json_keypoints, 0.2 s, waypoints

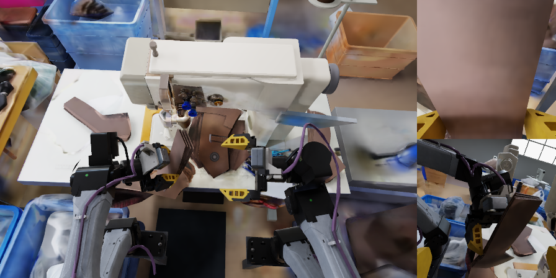R 135 -31 328, -1 100 1, 96 1 26, 93. L 179 107 218, 36 -84 -40, -93 -36 -8, 59. Camera -94 7 864, 49 1 -87, 5 -100 2
{"right": {"points": [136.5, -151.4, 326.8, 80.7, -31.8, 313.4, 189.7, -31.0, 343.0]}, "left": {"points": [135.4, 208.2, 266.3, 142.5, 93.2, 214.6, 215.5, 121.6, 221.1]}}

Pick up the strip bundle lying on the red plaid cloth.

{"right": {"points": [134.2, -151.4, 327.8, 77.4, -32.5, 312.7, 185.0, -30.4, 347.2]}, "left": {"points": [139.5, 155.4, 295.0, 128.2, 47.8, 235.5, 184.3, 49.2, 250.8]}}
